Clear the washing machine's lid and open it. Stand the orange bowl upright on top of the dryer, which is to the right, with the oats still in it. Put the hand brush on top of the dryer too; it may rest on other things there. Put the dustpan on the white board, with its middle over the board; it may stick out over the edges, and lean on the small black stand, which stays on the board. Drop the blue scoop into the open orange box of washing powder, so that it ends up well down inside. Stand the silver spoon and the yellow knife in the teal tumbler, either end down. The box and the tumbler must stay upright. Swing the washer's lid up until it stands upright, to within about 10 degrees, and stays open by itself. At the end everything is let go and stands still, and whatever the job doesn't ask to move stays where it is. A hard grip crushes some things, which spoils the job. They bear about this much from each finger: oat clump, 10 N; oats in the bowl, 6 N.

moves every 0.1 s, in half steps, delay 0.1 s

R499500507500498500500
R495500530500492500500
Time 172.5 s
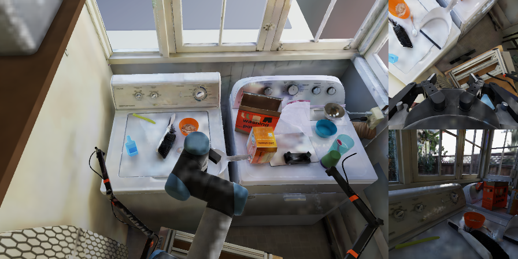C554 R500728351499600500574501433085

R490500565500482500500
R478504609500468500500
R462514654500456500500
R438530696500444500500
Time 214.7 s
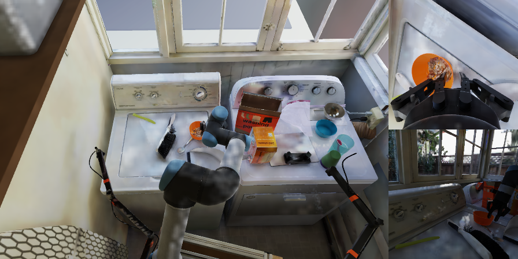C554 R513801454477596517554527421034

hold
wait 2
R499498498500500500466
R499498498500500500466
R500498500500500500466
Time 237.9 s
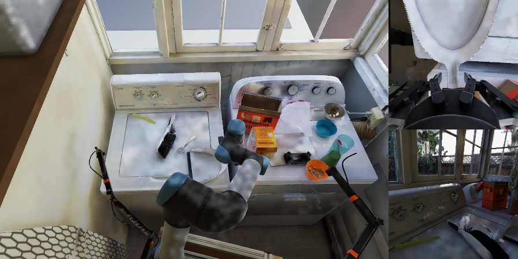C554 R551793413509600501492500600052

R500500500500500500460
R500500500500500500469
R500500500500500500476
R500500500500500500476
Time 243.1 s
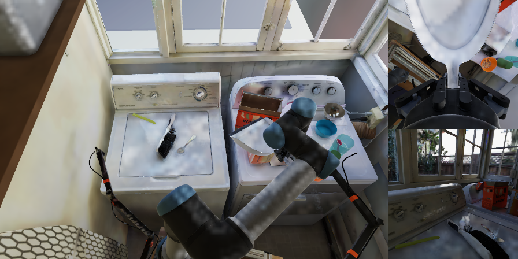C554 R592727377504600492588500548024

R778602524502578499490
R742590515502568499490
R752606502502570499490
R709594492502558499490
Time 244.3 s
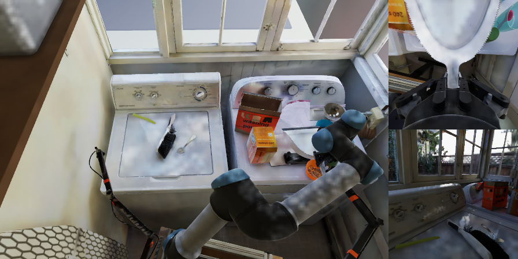C554 R639747380500600491600500504024

R502496499
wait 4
R507516517
R524562559
R543626614
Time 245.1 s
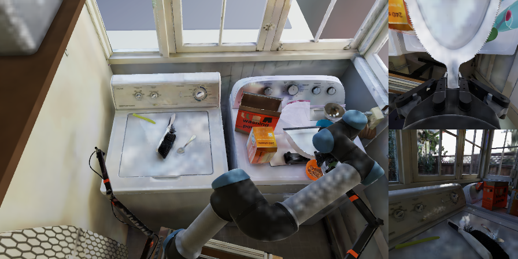C554 R640748380500600492600500504024

R554696668
R544674648
R535708665
R522714659
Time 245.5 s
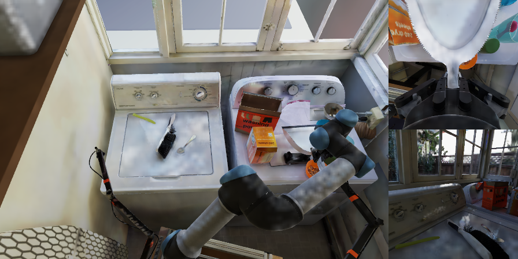C554 R646765395501600492600500504024

R512670625
R505644602
R499594565
R497560540
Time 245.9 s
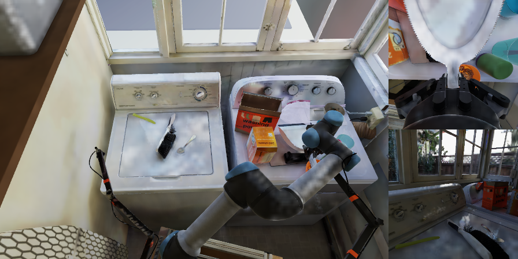C554 R649785411501600492600500504024

R497534523
R495520515
R495512509
R496506506
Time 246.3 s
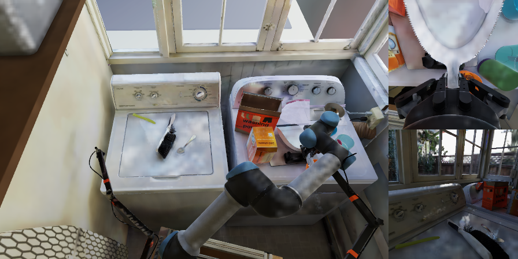C554 R649791414500600492600500504024

R497502503
hold
hold
hold
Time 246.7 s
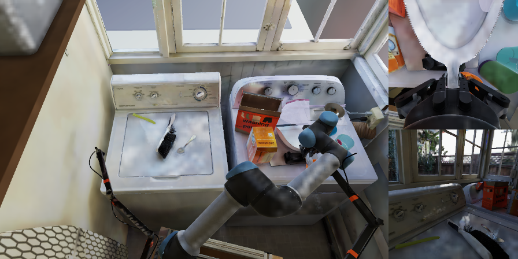C554 R648792415500600492600500504024

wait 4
R501498497500500500531
R501498497500500500531
R501498497499500498531
R501498497499500498531
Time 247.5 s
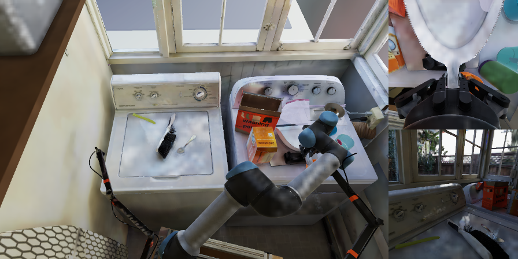C554 R648792415500600492600500504033

R502498499499500498522
R502498499500500500508
hold
hold
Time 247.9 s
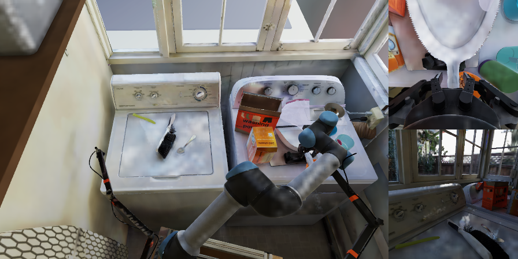C554 R648791415501600491600500504055

hold
hold
hold
hold
hold
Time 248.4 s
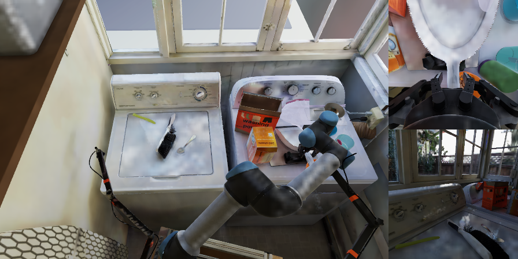C554 R648791415501600491600500504055

R496478502508514499500
R494454502516528498500
R464420502524542496500
R434392503531552496500
R401376502527544497500
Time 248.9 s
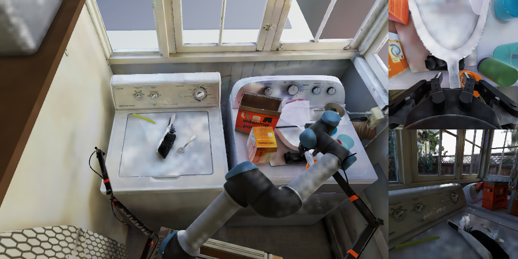C554 R646785415501600498600499492055

R378370503521536498500
R399400501514522498500
R390400502508512499500
R384398502504506500500
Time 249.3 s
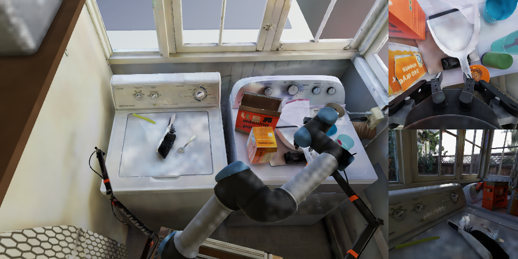C554 R634771415502600507597500478055

R372388503
R359380504
R389406503
R384404502
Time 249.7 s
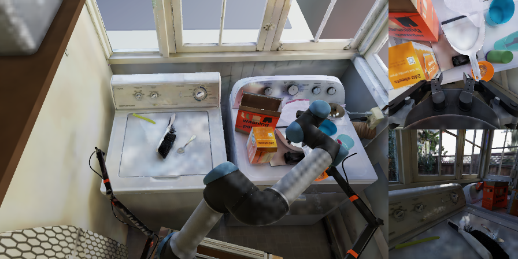C554 R620757416502600508597500477055

R380400502
R404422503
R429444501
R457468500
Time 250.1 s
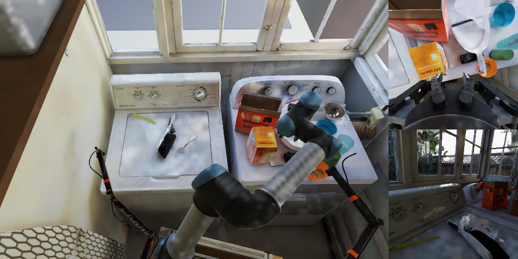C554 R608747416502600508597500476055

R474484500
R485494500
R491498499
R496502500
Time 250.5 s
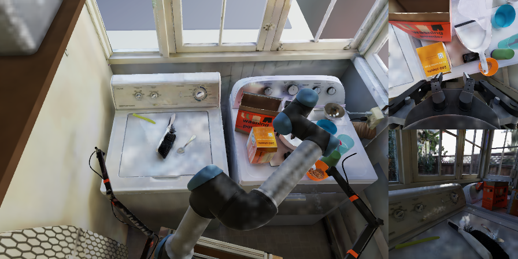C554 R605745416502600508597500477055

hold
hold
R504502500
R504502500
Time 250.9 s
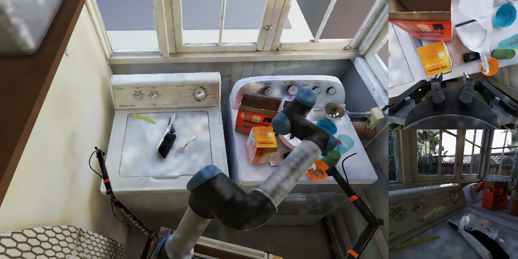C554 R604745416502600508597500477055

R504500500
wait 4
R489506515
R453520558
R394542621
R318566689
R335560667
R265580707
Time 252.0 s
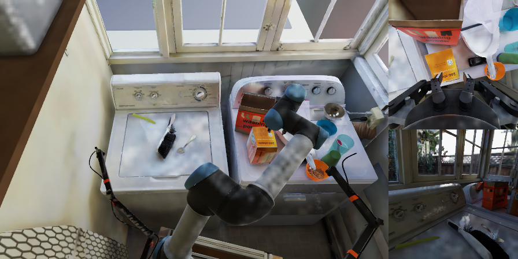C554 R595749428502600508597500477055

R313562655
R235586687
R288568641
R337552604
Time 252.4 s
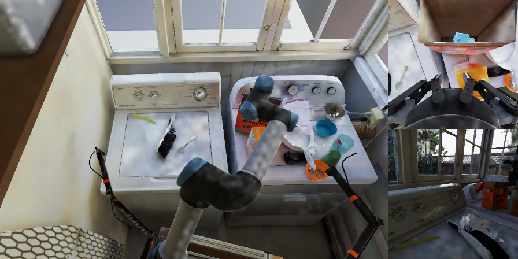C554 R566759452502600508597500476055

R260574627
R308558596
R203590624
R258572595
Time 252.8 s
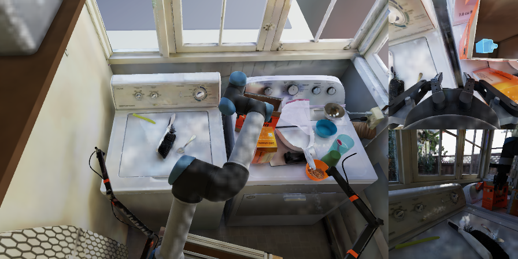C554 R542766466502600508597500476055

R312556569
R244576573
R299560553
R214584557
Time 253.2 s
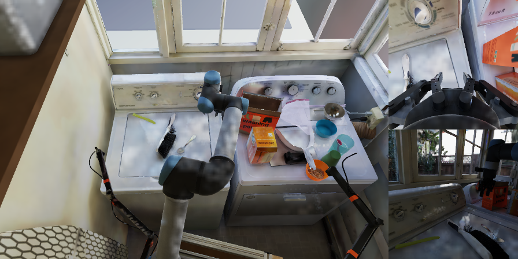C554 R518773474502600508597500476055

R273566542
R227578535
R293560523
R283564514
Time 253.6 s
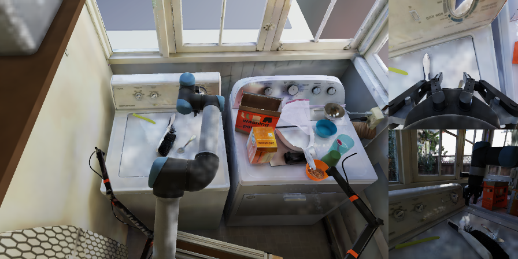C554 R488782480502600508597500476055

R318554506
R364540502
R411526500
R450516499
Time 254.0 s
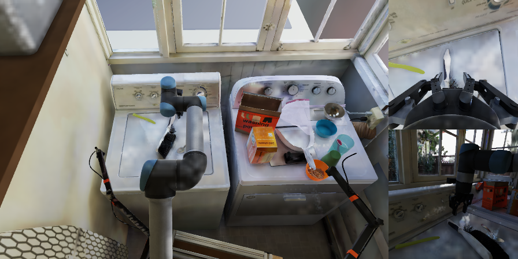C554 R465789482502600508597500476055

R471508499
R484504498
R491502499
R496502500
